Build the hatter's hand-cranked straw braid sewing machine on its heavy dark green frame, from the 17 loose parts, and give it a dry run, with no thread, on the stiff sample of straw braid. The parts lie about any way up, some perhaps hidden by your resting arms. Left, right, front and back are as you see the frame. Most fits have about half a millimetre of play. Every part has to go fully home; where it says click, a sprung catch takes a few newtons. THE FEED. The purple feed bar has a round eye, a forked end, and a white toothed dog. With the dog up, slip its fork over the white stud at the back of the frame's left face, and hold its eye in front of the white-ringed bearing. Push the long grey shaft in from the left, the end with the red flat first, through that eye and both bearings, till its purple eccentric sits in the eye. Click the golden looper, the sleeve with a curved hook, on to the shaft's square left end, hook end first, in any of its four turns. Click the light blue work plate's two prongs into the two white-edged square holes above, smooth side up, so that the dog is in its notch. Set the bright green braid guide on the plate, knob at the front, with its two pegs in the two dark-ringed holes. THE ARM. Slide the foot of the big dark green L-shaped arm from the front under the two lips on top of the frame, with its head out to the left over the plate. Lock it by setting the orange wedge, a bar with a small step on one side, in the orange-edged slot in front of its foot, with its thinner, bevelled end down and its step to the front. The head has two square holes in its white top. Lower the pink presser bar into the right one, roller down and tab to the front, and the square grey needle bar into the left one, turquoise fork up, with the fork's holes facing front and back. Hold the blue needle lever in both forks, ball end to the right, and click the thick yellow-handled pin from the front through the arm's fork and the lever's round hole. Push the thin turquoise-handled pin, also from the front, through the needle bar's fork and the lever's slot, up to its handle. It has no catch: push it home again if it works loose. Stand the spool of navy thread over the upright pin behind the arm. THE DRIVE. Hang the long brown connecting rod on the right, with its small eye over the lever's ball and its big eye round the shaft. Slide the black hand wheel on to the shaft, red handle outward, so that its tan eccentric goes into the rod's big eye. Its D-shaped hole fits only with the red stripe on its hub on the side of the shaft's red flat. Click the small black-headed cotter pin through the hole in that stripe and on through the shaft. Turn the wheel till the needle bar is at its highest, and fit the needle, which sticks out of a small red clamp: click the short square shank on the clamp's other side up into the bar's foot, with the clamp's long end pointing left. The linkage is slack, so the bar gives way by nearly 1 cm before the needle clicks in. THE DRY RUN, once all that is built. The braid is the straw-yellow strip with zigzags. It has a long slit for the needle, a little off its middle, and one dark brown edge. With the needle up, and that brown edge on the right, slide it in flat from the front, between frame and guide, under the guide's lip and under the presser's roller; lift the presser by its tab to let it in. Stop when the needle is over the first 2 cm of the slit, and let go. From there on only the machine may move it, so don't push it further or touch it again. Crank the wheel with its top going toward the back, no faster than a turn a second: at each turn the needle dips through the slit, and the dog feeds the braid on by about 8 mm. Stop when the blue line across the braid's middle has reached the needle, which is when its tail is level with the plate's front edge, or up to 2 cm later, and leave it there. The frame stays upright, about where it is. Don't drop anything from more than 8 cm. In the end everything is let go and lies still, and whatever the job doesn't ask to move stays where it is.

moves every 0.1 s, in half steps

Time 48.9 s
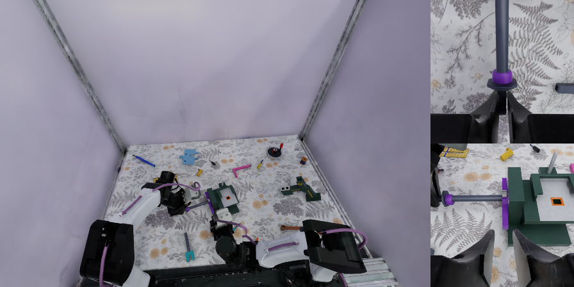C545 R497687333466514593594498534024 L461706344548586516534498406009

R507490493
R507494493
R507496493
R507498493
R502498496
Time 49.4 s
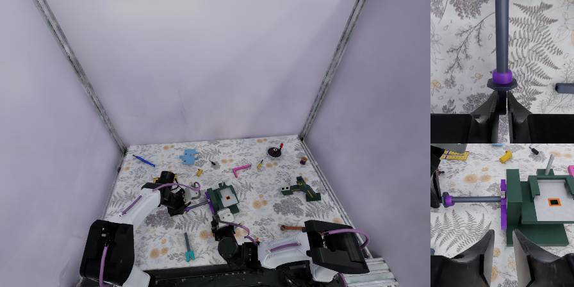C545 R498686332466513593594498535024 L461706344548586516534498406009

hold
hold
hold
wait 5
L504500500
L510498503
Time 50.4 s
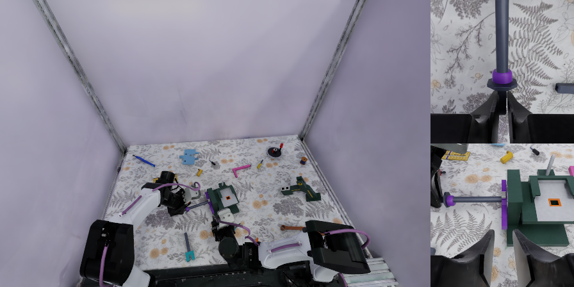C545 R498686332465513593594499535024 L461706344548586516534498406009

L516498506
L516498506
L521496508
L523496510502502498491
L523494510
